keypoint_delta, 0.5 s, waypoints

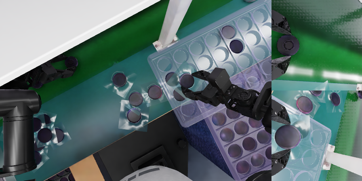R 208 732 89, -46 80 38, 65 2 76, 63. L -290 767 174, 41 82 40, 70 0 -72, 53. Camera 794, -1 100 7, 100 1 0

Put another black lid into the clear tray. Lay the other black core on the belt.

R555513488505501499482498490 L501500502493500507508499492
